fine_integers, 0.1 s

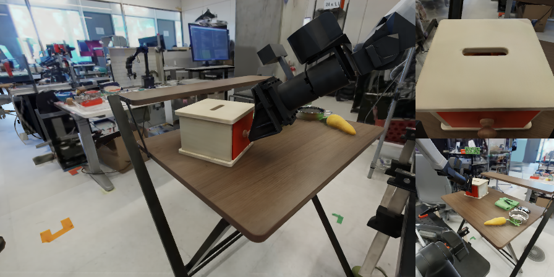R 518 184 60, 81 21 -55, 25 -97 0, 47. Camera 282 557 234, 68 -62 -39, -69 -72 -3
51806,18445,6026,-26414,-3356,-14292,4701

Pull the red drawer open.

52827,18730,5786,-26305,-3329,-14416,4723
